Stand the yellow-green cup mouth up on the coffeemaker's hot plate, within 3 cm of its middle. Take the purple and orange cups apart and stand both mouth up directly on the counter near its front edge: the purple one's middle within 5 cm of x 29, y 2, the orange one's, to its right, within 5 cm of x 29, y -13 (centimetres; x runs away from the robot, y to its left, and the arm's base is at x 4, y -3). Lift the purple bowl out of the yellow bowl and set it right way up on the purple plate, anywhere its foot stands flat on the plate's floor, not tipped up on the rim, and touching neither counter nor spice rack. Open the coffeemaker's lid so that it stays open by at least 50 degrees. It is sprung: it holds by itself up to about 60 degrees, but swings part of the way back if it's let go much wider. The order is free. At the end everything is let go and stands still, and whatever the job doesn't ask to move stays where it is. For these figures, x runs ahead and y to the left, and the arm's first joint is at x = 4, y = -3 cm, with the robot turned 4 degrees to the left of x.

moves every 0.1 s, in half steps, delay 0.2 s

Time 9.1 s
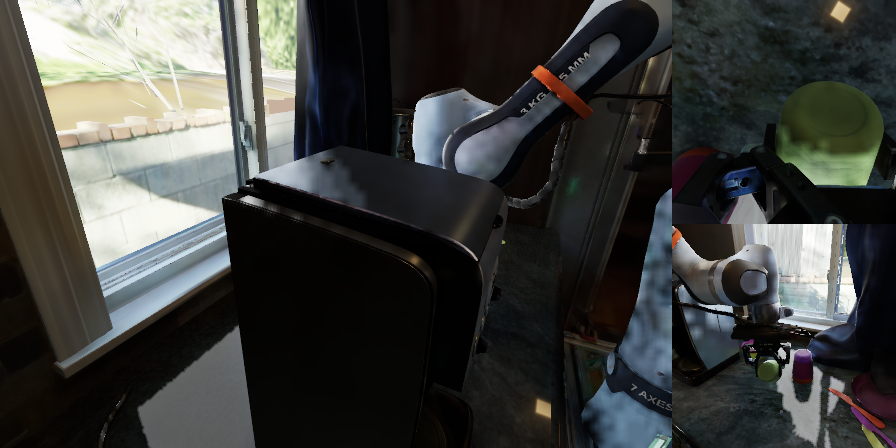C524 R550598402507600500500500400067e622465342

R504506500492468550490
R500506498490466550490
R498506498490466550490
R496504498488468550490
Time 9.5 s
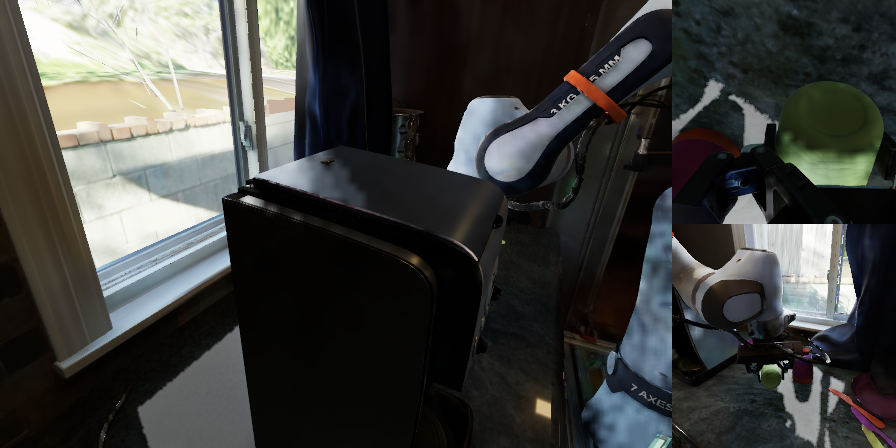C524 R552599403483598497515500401067e634467341

R496504500488468550490
R496510502488470546490
R496518506488472542490
R496514510493482528490
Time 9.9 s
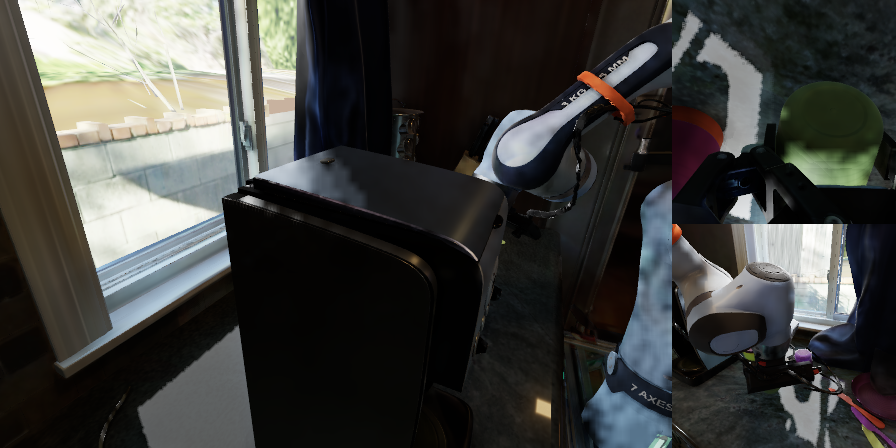C524 R552601402459590485532498405067e646472348

R497516516497488520490
R499514524500490512490
R501516528500492508490
R503518530502494508490
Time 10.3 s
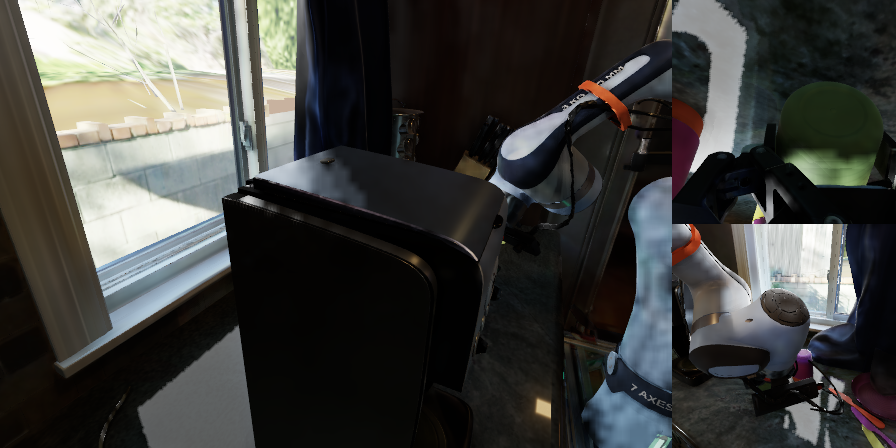C524 R551604399449583477538498408067e652476355

R505514534502494506490
R507516534502496504490
R507516534502496504490
R507514536
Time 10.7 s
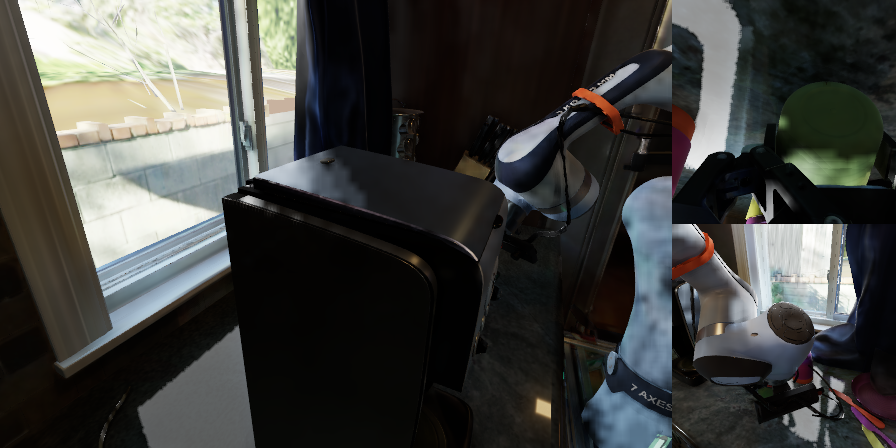C524 R551607398446580474541498409067e653477360

R509510536
R509506536
R511504536506498498490
R511502536506498498490
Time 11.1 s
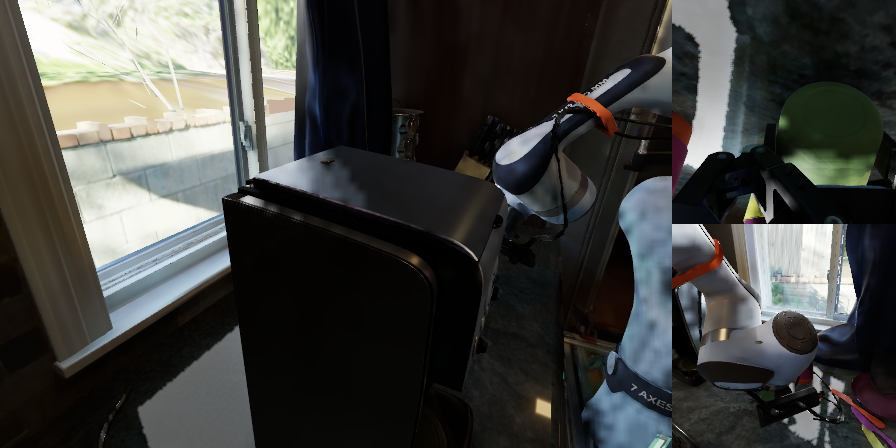C524 R550608398445579473542498409067e654478363

R511502536506498498490
R511504530
R509506520
R508506508
